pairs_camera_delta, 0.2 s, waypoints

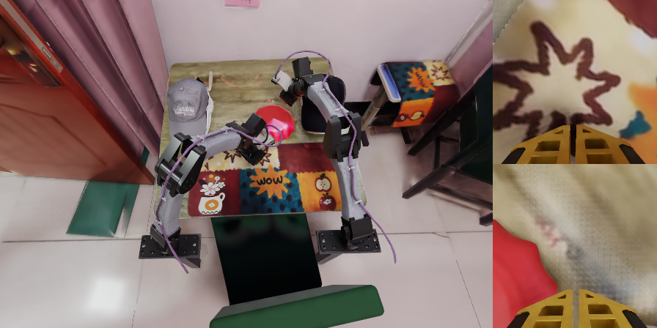R 160 -295 1141, -34 -6 94, 59 -79 16, 0. L 42 -21 1056, 33 32 89, 62 64 -46, 0. Camera 951, -2 -46 -89

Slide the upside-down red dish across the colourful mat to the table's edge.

R: position x=+8 y=+0 z=+18 rotation rx=-0.4 ry=-0.3 rz=+2.3 | L: position x=+10 y=-33 z=-29 rotation rx=+7.9 ry=+0.8 rz=-5.3
